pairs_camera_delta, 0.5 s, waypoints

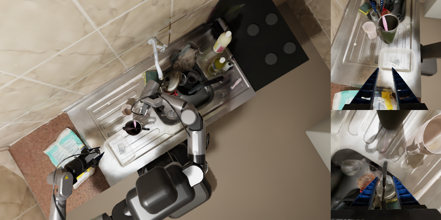R -107 -53 1339, -6 18 98, -93 -37 1, 42. L -391 247 1192, 44 -34 83, 65 76 -3, 35. Camera 1423, 0 -4 -100

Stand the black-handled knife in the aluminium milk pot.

R: position x=+1 y=+2 z=+21 rotation rx=-0.2 ry=+0.5 rz=+2.7 grip=-1 | L: position x=+0 y=+0 z=+0
